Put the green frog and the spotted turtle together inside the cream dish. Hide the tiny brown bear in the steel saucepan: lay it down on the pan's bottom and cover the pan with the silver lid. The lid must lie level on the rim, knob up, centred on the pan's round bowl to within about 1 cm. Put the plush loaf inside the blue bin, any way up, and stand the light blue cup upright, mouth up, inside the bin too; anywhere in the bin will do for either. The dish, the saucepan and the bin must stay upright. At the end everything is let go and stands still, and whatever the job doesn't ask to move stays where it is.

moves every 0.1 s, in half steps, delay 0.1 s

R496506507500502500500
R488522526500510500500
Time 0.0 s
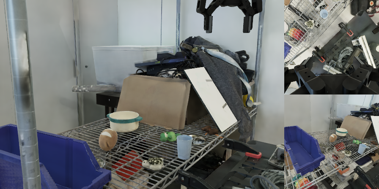C512 R545498407501600501599499513085

R475548555500520500500
R461584586500532500500
R448622614500546500500
R440660632498558499500
R437692642498566499500
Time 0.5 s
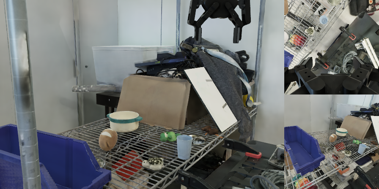C512 R541506417500600501600500501085

R438720640498572501500
R456678604498558499500
R462692591499560502500
R468700578498560499500
R472714569498564499500
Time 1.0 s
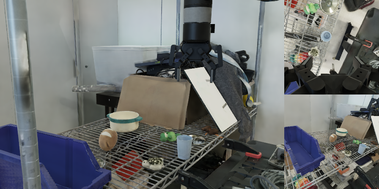C512 R532534436500600501595500468085

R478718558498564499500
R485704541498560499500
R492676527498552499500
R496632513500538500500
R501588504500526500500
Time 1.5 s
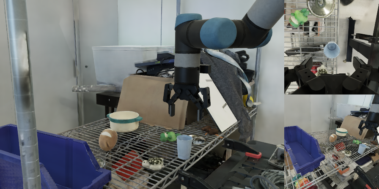C512 R529564445500600500580500441085

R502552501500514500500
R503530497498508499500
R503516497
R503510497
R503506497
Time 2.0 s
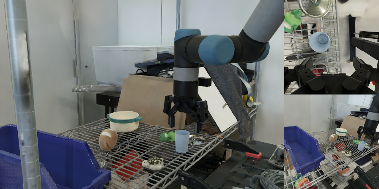C512 R528572446500600501575500434085

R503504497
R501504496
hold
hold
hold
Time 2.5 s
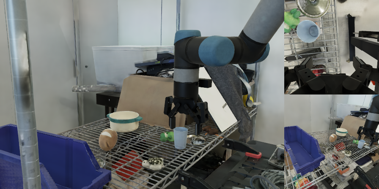C512 R529572445500600500575500434085

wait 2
R497498543500514500500
R498498623500544500500
R498500663502558501500
R500500644502552501500
R501500605502538501500
R502500561502522501500
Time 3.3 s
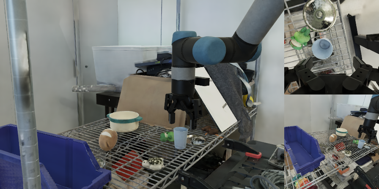C512 R528573460500600500561499421085

R500498534500512500500
R501498517
R501498511
R500498506
hold
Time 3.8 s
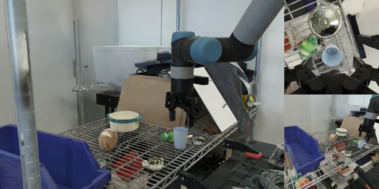C512 R529573465500600500555499416085

hold
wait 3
R501518498
R501552498
R501570498
R501562498
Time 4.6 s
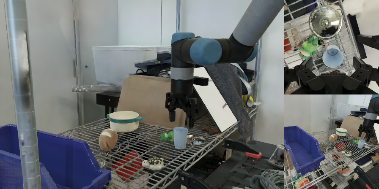C512 R529576466500600500555500416085

R501546498
R501528498
R501516498
R501508498
hold
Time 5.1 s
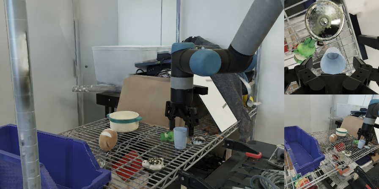C512 R529582466500600500555500416085

hold
R500494500
R500494500
R500494500
R499494502
R499494502
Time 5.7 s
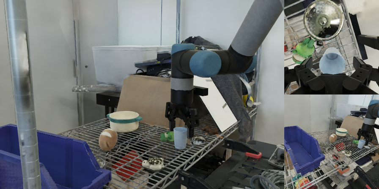C512 R529582465501600499555499416085

R498496501
R498496501
hold
hold
hold
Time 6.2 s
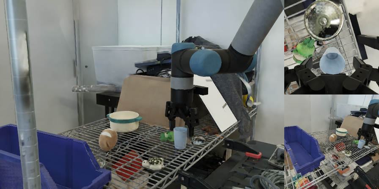C512 R529581466500600500555499416085

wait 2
R500502500500500500460
R500502500500500500460
R500502500500500500460
hold
R500502500500500500460
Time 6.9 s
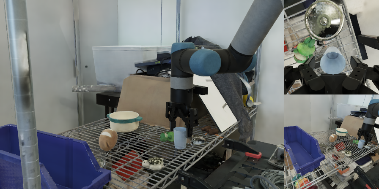C512 R528581466500600500555500416068

R502504501500500500460
R502504501500500500460
R502504499500500500460
R501502498500500500460
R501502498500500500460
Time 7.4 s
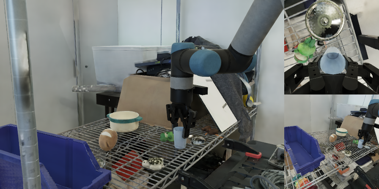C512 R528581466500600500555500416044

R499474498500498500460
R497448497
R474414484500494500490
R451388470500492500490
R434390463500492500490
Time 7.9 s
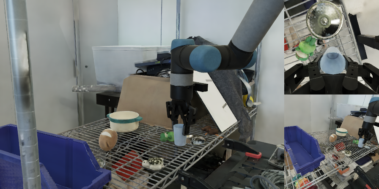C512 R528577465500600500556500417044

R424398456500492500490
R439426467500494500490
R457450476
R474468488
R487480494
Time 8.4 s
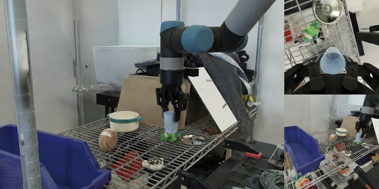C512 R519565460501600499559499419044

R492486498
R496490501
R498494501
hold
hold
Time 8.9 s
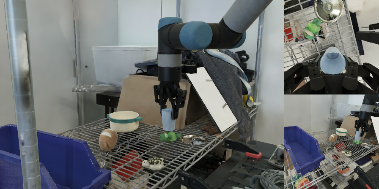C512 R517563459501600500559499419044

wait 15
R487496500500498500490
R446488498500494500490
R385474494500486500490
R312456480502478501490
R240440453502470501490
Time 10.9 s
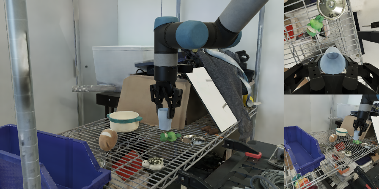C512 R512562459501600499561499421044

R279448455502476501490
R238438419500470500490
R305452432500478500490
R262442391500472500490
R319454409500480500490
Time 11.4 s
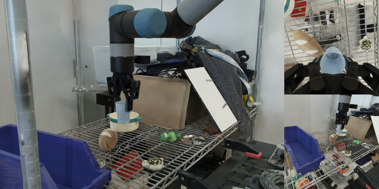C512 R477554451500600500571500430044

R277444362500474500490
R330456387500480500490
R296446341500474500490
R347458371500480500490
R326450331500476500490
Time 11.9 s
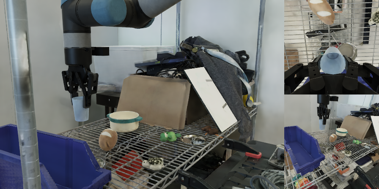C512 R448547434501600500579499439044

R327448309499476502490
R363458341499480502490
R375460340499482502490
R408470371500486500490
R436478409500490500490
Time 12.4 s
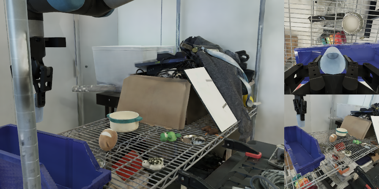C512 R425540410500600500586500448044

R461486442502494501490
R478490468
R488494484
R494496492
R495496494
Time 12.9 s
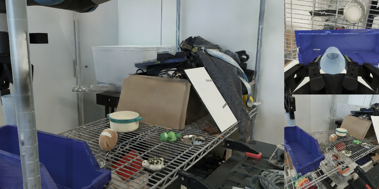C512 R419538401500600500587500451044

R497498497
hold
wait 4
R499524504
R492584506
R489662507
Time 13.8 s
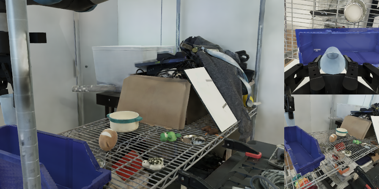C512 R418539400500600500587500451044

R492728506
R499756502
R504704499
R509664497
R509604497
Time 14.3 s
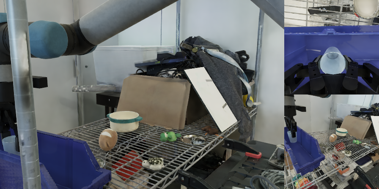C512 R417568401500600501587501451044

R507564498
R506536500
R504518499
R504510499
R504506499
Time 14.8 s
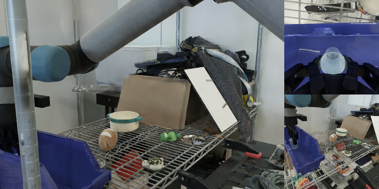C512 R417578401500600501587501451044

R502504501
hold
hold
hold
R500498500498500499520
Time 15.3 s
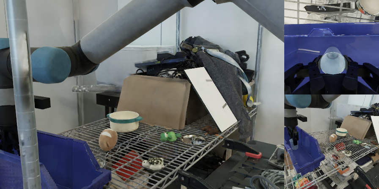C512 R418578400500600500587500451044

R500498500500500500520
R500498500500500500520
R500498500500500500520
R500478500500500500518
R498460499
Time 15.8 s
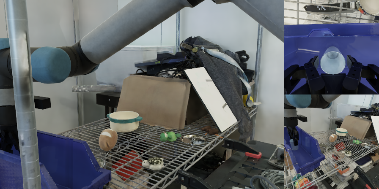C512 R418579400500600500587500451062

R498426499
R498392501
R504364507499502502500
R513346512499506502500
R533350529501512502500
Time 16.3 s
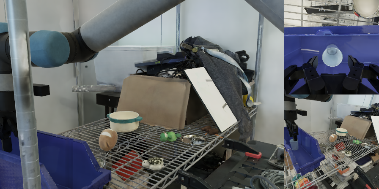C512 R418568401501600500587499451064

R552358541501516502500
R559384547502516501500
R559408545502516501500
R546438535500510500500
R531460522500508500500
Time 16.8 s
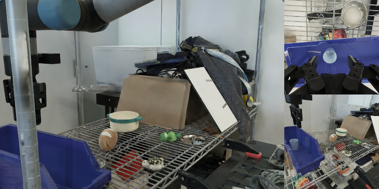C512 R425550406500600500584500445064

R517476512
R509484505
R506490502
R502492501
R502492501
